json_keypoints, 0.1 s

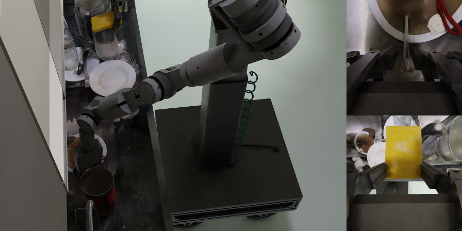R 433 -195 367, 25 2 -97, 4 -100 -1, 64. L 586 256 29, 14 -5 -99, -91 -39 -11, 30. Base. Camera 374 1047 1429, -7 -59 -81, -99 12 0
{"right": {"points": [402.9, -197.1, 483.3, 431.4, -152.6, 367.6, 435.0, -236.9, 366.8]}, "left": {"points": [570.1, 261.7, 147.9, 563.3, 246.2, 26.4, 609.3, 265.9, 31.8]}, "base": [0.0, 0.0, 0.000]}

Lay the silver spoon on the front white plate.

{"right": {"points": [402.7, -197.3, 483.2, 431.3, -154.8, 367.5, 434.7, -235.1, 366.7]}, "left": {"points": [568.9, 262.2, 147.2, 564.7, 247.7, 26.1, 605.0, 265.1, 30.7]}, "base": [-0.2, 0.1, 0.000]}
